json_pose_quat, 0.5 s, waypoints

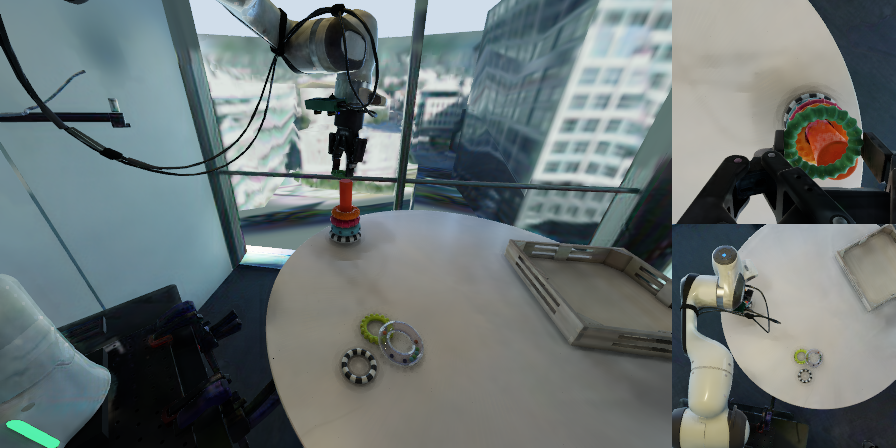R 652 76 230, -15 1 -99, 12 99 -1, 63. Camera 212 -430 424, 56 68 -47, 77 -64 -1
{"arm": {"position": [0.652, 0.076, 0.230], "rotation": [0.077, -0.061, -0.995, -0.002], "gripper": 0.063}}

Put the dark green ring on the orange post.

{"arm": {"position": [0.682, 0.093, 0.225], "rotation": [0.098, -0.077, -0.992, 0.022], "gripper": 0.024}}
